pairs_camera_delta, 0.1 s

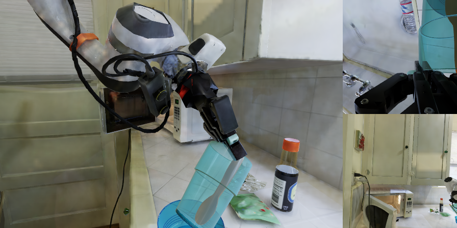R 112 64 296, 44 82 -38, 6 39 92, 7. Camera 289, 0 -98 -18

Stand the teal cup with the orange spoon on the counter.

position x=-20 y=-43 z=+1 rotation rx=+3.0 ry=+0.0 rz=-2.3 grip=-7
